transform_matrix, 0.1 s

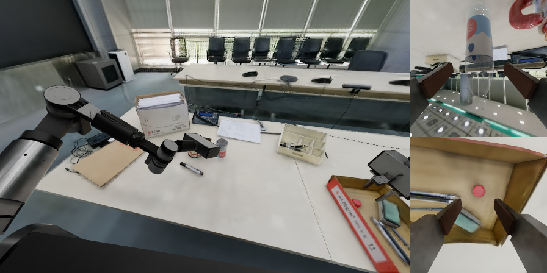R 488 -613 106, -1 -1 -100, 99 14 -1, 48. L 639 19 157, 69 -49 -53, 58 82 0, 74. Base. Head 7 40. Camera 130 8 627, 76 9 -64, 12 -99 0
right matrix: -0.137 0.991 -0.005 0.488 0.991 0.137 -0.005 -0.613 -0.004 -0.006 -1.000 0.106; gripper: 0.048
left matrix: -0.435 0.578 0.690 0.639 0.311 0.816 -0.488 0.019 -0.845 0.002 -0.535 0.157; gripper: 0.074
base: 0.000 0.000 0.000
head: 0.119 0.699

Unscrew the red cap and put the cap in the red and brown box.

right matrix: -0.137 0.991 -0.005 0.489 0.991 0.137 -0.005 -0.613 -0.004 -0.006 -1.000 0.115; gripper: 0.047
left matrix: -0.433 0.579 0.691 0.633 0.311 0.815 -0.489 0.023 -0.846 0.003 -0.533 0.164
head: 0.118 0.699
